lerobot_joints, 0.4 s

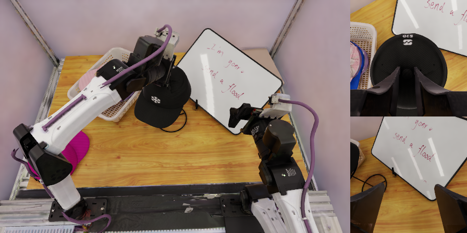R joints 6 29 32 -16 4 17, 262 -283 242, 98 3 -22, -3 -96 -27, 85. L joints -45 106 111 -41 -15 -7, 389 -22 295, 74 -36 -57, -47 -88 -5, 21. Camera -84 -48 847, 49 0 -87, -3 -100 -1
{"right_j1.pos": 6.4, "right_j2.pos": 28.5, "right_j3.pos": 31.6, "right_j4.pos": -15.6, "right_j5.pos": 3.8, "right_j6.pos": 17.1, "right_grip.pos": 100, "left_j1.pos": -44.7, "left_j2.pos": 106.0, "left_j3.pos": 111.0, "left_j4.pos": -40.9, "left_j5.pos": -15.3, "left_j6.pos": -7.2, "left_grip.pos": 24}

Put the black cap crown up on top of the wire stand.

{"right_j1.pos": 6.4, "right_j2.pos": 28.5, "right_j3.pos": 31.6, "right_j4.pos": -15.6, "right_j5.pos": 3.8, "right_j6.pos": 17.1, "right_grip.pos": 100, "left_j1.pos": -44.4, "left_j2.pos": 109.1, "left_j3.pos": 114.7, "left_j4.pos": -44.8, "left_j5.pos": -14.7, "left_j6.pos": -8.5, "left_grip.pos": 0}
